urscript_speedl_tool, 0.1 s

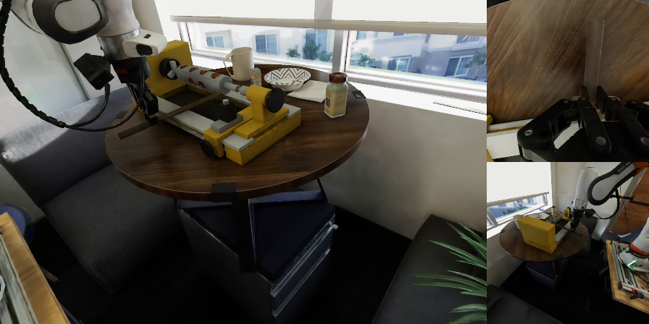R -274 309 624, -3 100 8, -61 -8 79, 19. Camera 370, -7 60 79, 99 11 0

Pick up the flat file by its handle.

speedl(in_tool([0.000, 0.000, 0.000, 0.00, 0.00, 0.00]), a=5)
rq_move(255)
